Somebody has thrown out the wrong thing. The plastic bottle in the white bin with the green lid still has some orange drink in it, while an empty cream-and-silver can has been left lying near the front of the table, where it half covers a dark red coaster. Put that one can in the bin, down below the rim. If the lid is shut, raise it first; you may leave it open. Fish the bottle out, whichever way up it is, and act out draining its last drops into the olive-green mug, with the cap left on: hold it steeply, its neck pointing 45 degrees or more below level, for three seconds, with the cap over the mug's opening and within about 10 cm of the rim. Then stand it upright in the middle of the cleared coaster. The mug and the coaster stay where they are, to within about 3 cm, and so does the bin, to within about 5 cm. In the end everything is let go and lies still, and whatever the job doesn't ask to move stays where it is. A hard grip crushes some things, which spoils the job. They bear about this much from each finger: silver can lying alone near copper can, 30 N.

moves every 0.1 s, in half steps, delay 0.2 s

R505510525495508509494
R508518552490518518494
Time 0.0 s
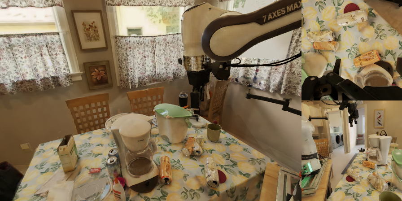C522 R546563387513598515457519412087e638482314

R516536595481534534486
R522548629475544545490
R529560648473548553482
R532566653476550556490
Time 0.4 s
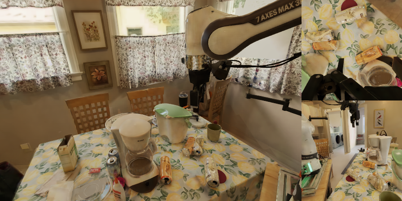C522 R548566397502600507444508417071e637481317

R536570649480550557482
R540572644485550555490
R543574641487550555481
R547574642490550555490
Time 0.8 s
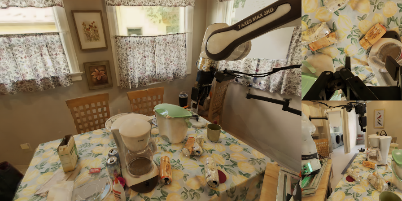C522 R554576419474597498427479435051e635480325

R549576644492550553481
R549576646493550552490
R548576651494550550480
R546574659494550547489
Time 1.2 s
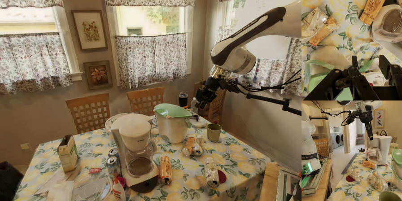C522 R562586438447585502423452458030e630480336

R548574666495550546480
R546576668494546547489
R539584670491536545480
R537592673487526544488
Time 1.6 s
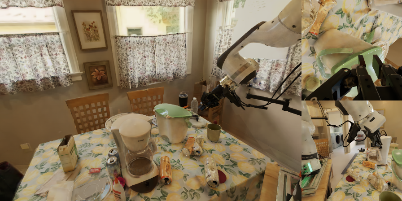C522 R569596458428567516431430482011e619484353

R518602665480500538490
R497612655477478536500
R476614637477460530500
R463614621474450525500
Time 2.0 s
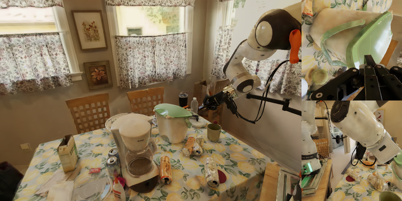C522 R574606478416551517448415494000e607498376

R460600600475452520500
R463582584477454517500
R475548560484466510500
R489524538489476504500
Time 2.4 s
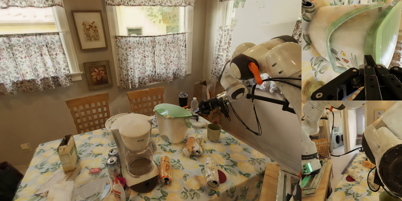C522 R569621491408540494461408493000e606523399

R497504521494486500500
R501490511496492499500
R502486507496494499500
R503486503494496500500
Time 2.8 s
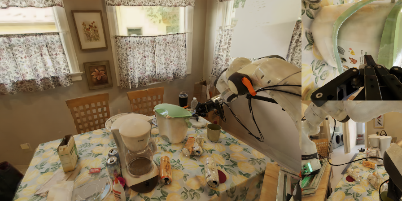C522 R567626496409538486463407492000e609537406

R503492503
hold
hold
R498504499
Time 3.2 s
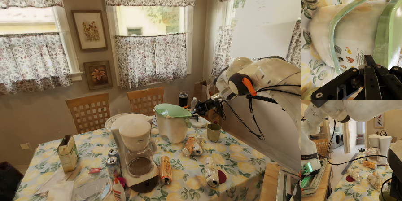C522 R568624496409538484463407494000e610538406

hold
hold
hold
hold
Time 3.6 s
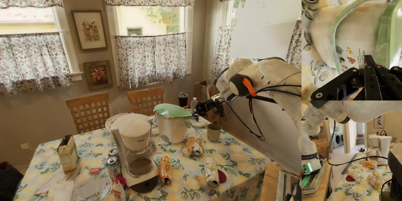C522 R568625496409537483463407494000e610539407

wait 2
R483510496
R465524491501500498500
R451528487
R443530483
R449520486
R459510486505504497500
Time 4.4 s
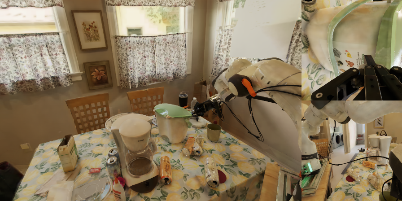C522 R562626494409537481464407494000e609539407

R480488496505506497500
R496470502507508498500
R506446505508508496500
R512430505508508494500
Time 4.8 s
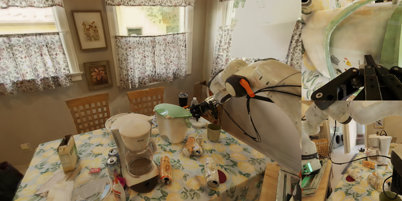C522 R557627493410538480463407493000e606539406

R508412499510506488500
R504398495510506485500
R492388485513506482500
R483380477513506482500
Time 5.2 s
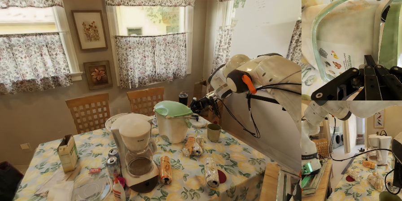C522 R558617495411541482460409490000e605531403

R475380468513506482500
R471382463511506481500
R467388456511508481500
R463392450511508483500
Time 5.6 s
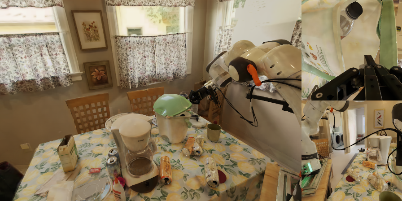C522 R554599494414549485453413484000e603518395

R456400444511508483500
R452404439513506485500
R446414433513506485500
R442420430513506485500
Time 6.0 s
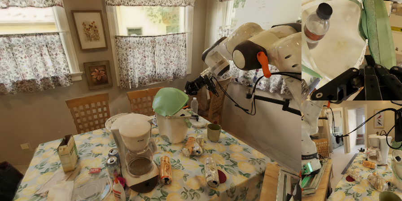C522 R547583490419558488445419479000e600505384

R440434428512506486500
R442444427509506487500
R457460437509506489500
R460472439508506491500
